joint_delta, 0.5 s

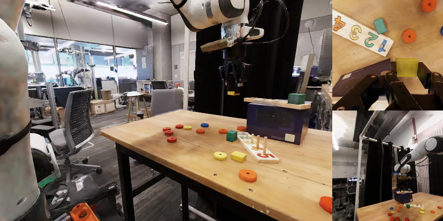R joints 13 16 -14 -100 4 120 16, 651 3 177, 5 0 -100, 31 95 1, 32. Camera 65 -305 231, 63 75 -20, 76 -65 -3

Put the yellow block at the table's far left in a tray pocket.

R453689503817528353474468
